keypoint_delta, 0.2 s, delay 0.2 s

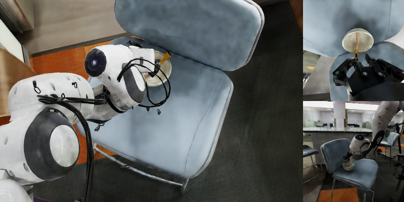R 9 1159 463, 42 83 36, -63 -1 77, 33. Camera 1271, 0 96 26, 100 0 0

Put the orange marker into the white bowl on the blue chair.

R487442476495504498501505491
